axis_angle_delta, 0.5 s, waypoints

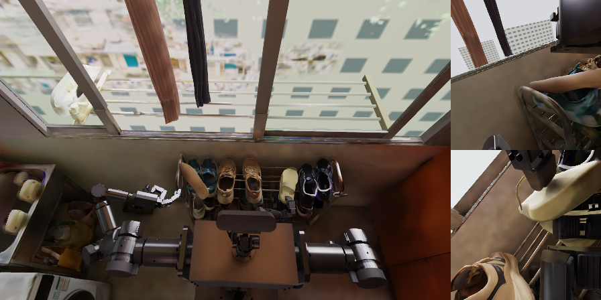R 365 -258 98, 99 -11 7, -6 8 100, 17, tips -63 -79 127, -68 -114 135, -34 -106 114, -5 -90 64. L 364 428 184, 92 2 -38, 3 -100 3, 129, tips -62 47 147, -95 192 126, -74 219 119, -11 105 32. Camera -141 36 1354, 54 4 -84, 4 -100 -2

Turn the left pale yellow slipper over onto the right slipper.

right position: -1.1 -0.5 -2.3; rotation: 0.17 0.98 -0.05 8.4; gripper: 1.5; thumb: 0.0 0.0 0.0; index: 0.0 -0.1 0.0; ring: 0.0 0.0 -0.1
left rotation: -0.14 -0.36 0.92 0.1; middle: 0.0 0.0 0.0
